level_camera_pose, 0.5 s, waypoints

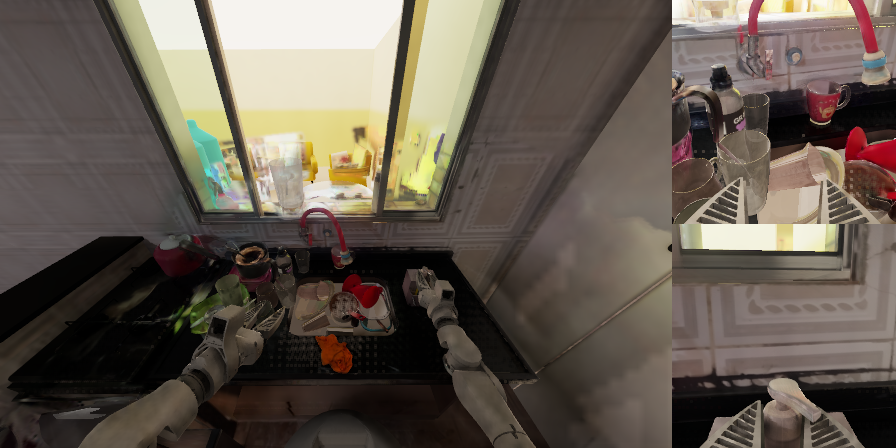R 364 603 546, 13 15 98, 99 -1 -13, 28. L -189 512 326, 21 46 86, 97 1 -24, 52. Base. Camera 743, 0 55 84, 100 0 0
R591651386513515598599499487028 L453628331521546586597501476052 B500500500

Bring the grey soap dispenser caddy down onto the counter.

R591652387513515598599499487018
